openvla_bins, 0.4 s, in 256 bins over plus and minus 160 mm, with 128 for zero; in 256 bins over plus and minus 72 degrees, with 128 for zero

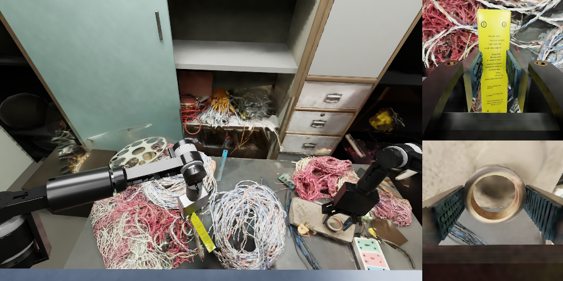R 468 316 763, -4 78 63, 93 26 -26, 60. L -71 289 775, -9 59 80, 85 -38 37, 24. Base. Camera 836, 0 -71 -70

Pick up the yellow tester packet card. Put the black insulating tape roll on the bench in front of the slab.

123 175 94 128 128 128 151 128 128 128 128 128 128 45 128 128 128
